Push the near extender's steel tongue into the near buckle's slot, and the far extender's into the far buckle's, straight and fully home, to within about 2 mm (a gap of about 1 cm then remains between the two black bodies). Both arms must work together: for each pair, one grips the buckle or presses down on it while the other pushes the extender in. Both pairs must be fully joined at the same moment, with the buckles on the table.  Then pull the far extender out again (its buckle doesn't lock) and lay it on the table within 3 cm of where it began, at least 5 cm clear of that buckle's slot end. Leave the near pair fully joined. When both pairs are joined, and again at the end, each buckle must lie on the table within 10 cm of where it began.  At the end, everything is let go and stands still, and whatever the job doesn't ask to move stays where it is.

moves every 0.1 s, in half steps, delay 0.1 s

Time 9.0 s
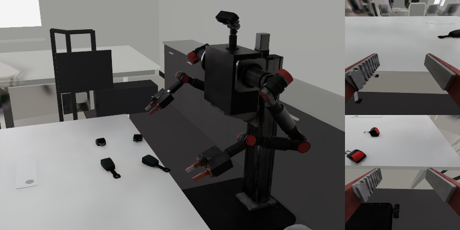C520 R460694789426560471464500593071e569677847 L516696596414538466464500593070e646683645 E500545

B518499500
B518499500
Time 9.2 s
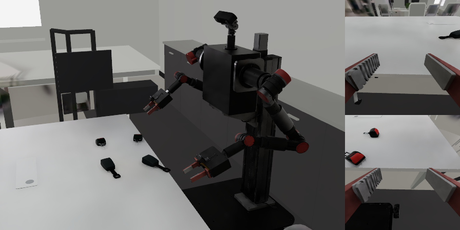C520 R457694788426560471464500593071e567677846 L514696595414538466464500593070e644683645 E500545

B518499500
B518499500
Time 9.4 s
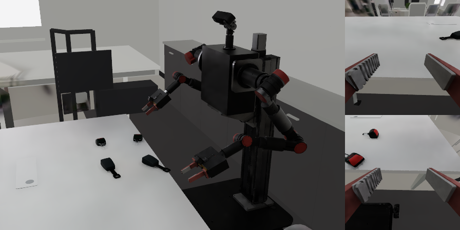C520 R455694787426560471464500593071e565677845 L511696595414538466464500593070e641683644 E500545

B518499500
B518498500
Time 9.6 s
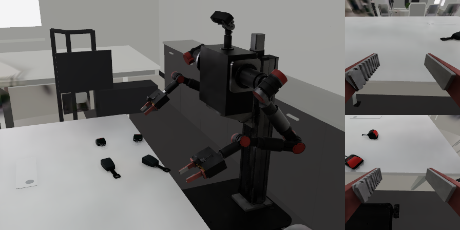C520 R453694786426560471464500593071e563677844 L509696594414538466464500593070e639683643 E500545

B518498500
B519498500
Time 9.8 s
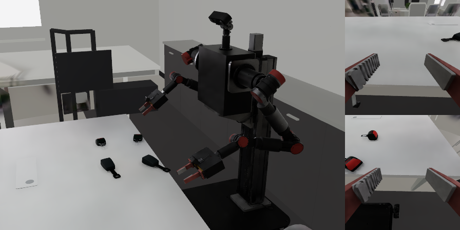C520 R451694785426560471464500593071e560677844 L507696593414538466464500593070e637683642 E500545

B519499500
B519499500
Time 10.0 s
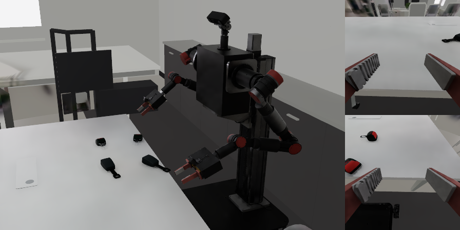C520 R448694785426560471464500593071e558677843 L504696592414538466464500593070e634683641 E500545

B518499500
B518499500
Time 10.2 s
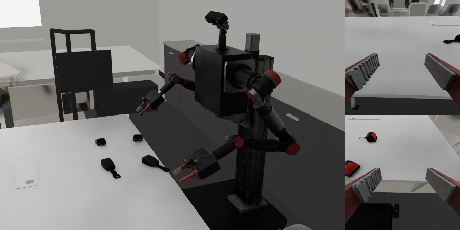C520 R446694784426560471464500593071e556677842 L502696591414538466464500593070e632683640 E500545

B518499500
B518499500
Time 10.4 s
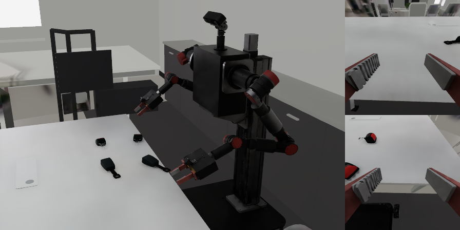C520 R444694783426560471464500593071e553677841 L500696591414538466464500593070e630683640 E500545

B518499500
B518498500
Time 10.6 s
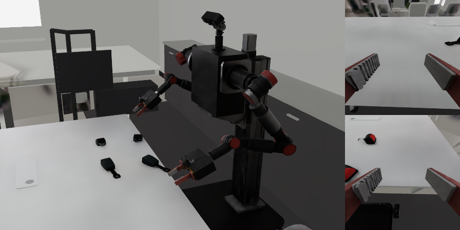C520 R441694782426560471464500593071e551677840 L498696590414538466464500593070e628683639 E500545

B518498500
B518498500
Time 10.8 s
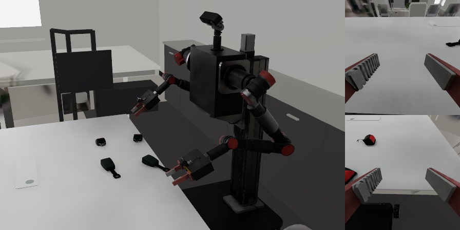C520 R439694781426560471464500593071e549677840 L495696589414538466464500593070e625683638 E500545

B518499500
B518499500
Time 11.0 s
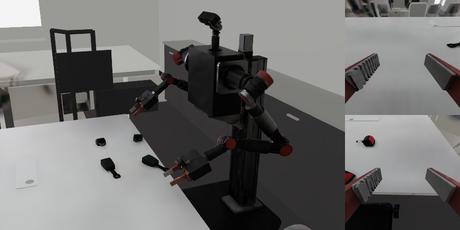C520 R437694781426560471464500593071e547677839 L493696588414538466464500593070e623683637 E500545

B518499500
B519499500
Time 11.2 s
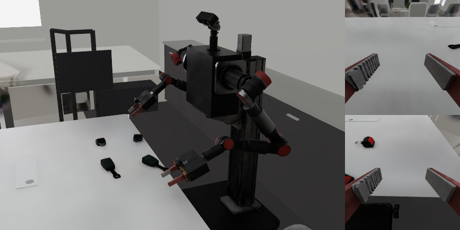C520 R435694780426560471464500593071e544677838 L491696587414538466464500593070e621683636 E500545

B519499500
B519499500
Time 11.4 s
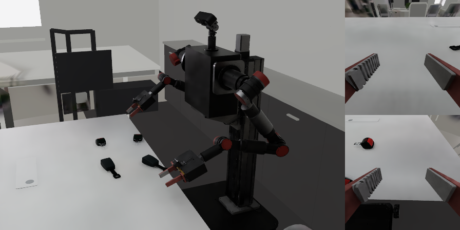C520 R432694779426560471464500593071e542677837 L488696586414538466464500593070e618683635 E500545

B518498500
B518498500
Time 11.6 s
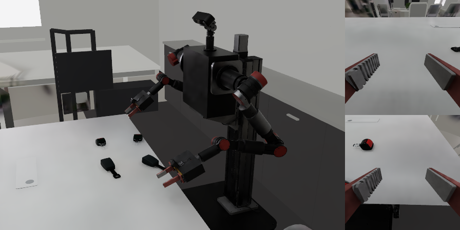C520 R430694778426560471464500593071e540677836 L486696586414538466464500593070e616683635 E500545

B518498500
B518499500
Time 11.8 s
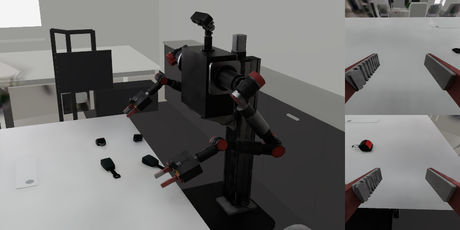C520 R428694777426560471464500593071e537677835 L484696585414538466464500593070e614683634 E500545

B518499500
B518499500
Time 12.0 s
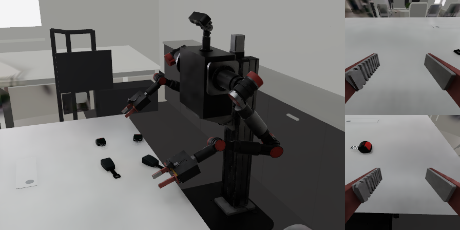C520 R425694776426560471464500593071e535677835 L482696584414538466464500593070e612683633 E500545

B518499500
B518499500
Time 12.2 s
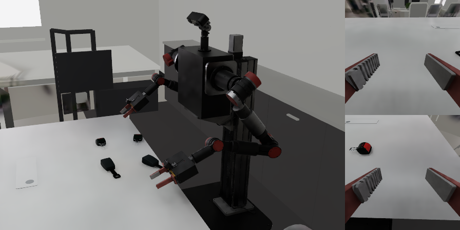C520 R423694776426560471464500593071e533677834 L479696583414538466464500593070e609683632 E500545

B518499500
B518499500
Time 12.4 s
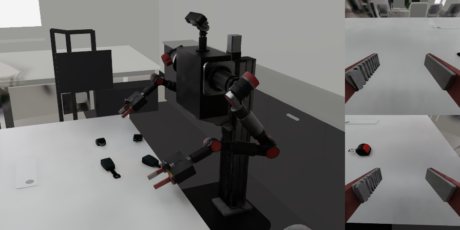C520 R421694775426560471464500593071e531677833 L477696582414538466464500593070e607683631 E500545

B518498500
B518498500
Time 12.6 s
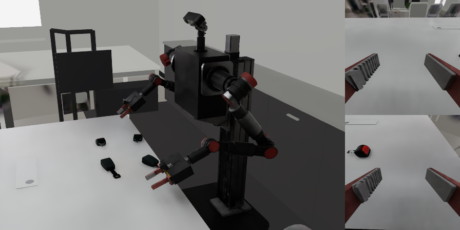C520 R419694774426560471464500593071e528677832 L475696581414538466464500593070e605683631 E500545

B518498500
B514499500
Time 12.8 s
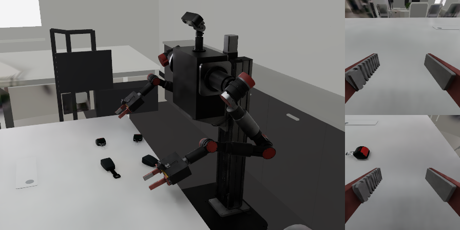C520 R416694773426560471464500593071e526677831 L472696581414538466464500593070e603683630 E500545

B509499500
hold
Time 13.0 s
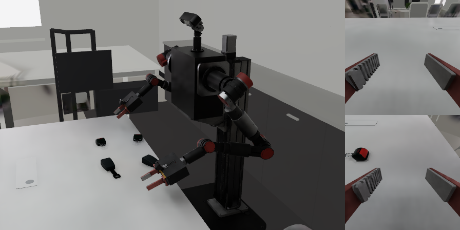C520 R414694772426560471464500593071e524677831 L471696580414538466464500593070e601683629 E500545

hold
hold
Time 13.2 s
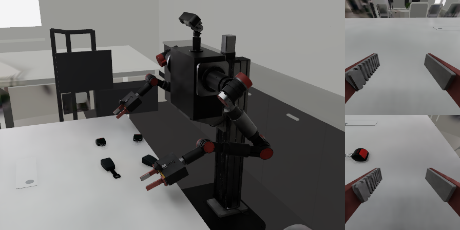C520 R414694772426560471464500593071e523677831 L470696580414538466464500593070e600683629 E500545

hold
R509500493500492500500 L500500522499508497500
R517502483500484500500 L501500541500516494500
R536504469500468500500 L503498579498528488500
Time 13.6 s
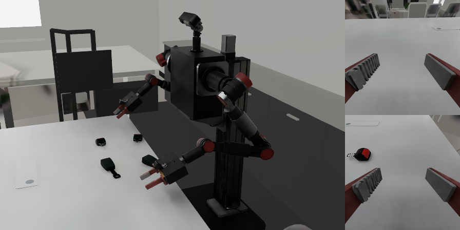C520 R415694771427560468460501592071e523675834 L470695582413538469467501594070e601682627 E500545

R551504458499456502500 L506498610498540484500
R557504454499450502500 L507500621499546482500e511488403
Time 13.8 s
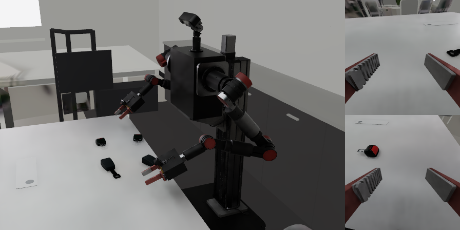C520 R419694767432559458448500585071e522670842 L470695592412543480479503598070e603681620 E500545

R561506451500448500500 L506500630497548481500
R561506449498448499500 L509504628495548481500
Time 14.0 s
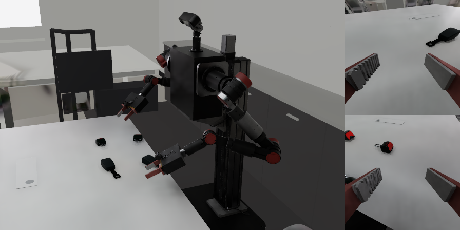C520 R425695762441559445432500574071e519662852 L471696606413549495496503600070e603678605 E500545

R561504451497448501500 L511504634490554481500e348420251
R560506453500450500500 L511506627493550480500
